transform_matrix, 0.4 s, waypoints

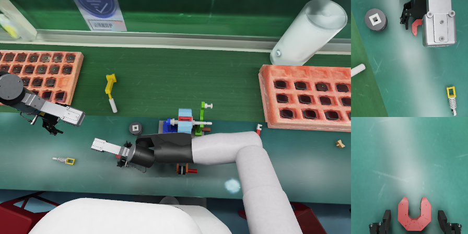R 248 204 20, 12 47 -88, 97 -26 0, 69. L 329 371 218, 0 0 -100, -97 25 0, 70. Camera 142 -32 841, 33 1 -94, 4 -100 0
right matrix: 0.229 0.966 0.121 0.248 0.845 -0.259 0.468 0.204 0.483 -0.004 -0.876 0.020; gripper: 0.069
left matrix: -0.255 -0.967 0.004 0.329 -0.967 0.255 -0.003 0.371 0.002 -0.005 -1.000 0.218; gripper: 0.070

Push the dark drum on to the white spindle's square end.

right matrix: 0.229 0.966 0.120 0.241 0.843 -0.259 0.472 0.183 0.487 -0.007 -0.873 0.105; gripper: 0.070
left matrix: -0.254 -0.967 0.003 0.329 -0.967 0.254 -0.002 0.371 0.001 -0.003 -1.000 0.218
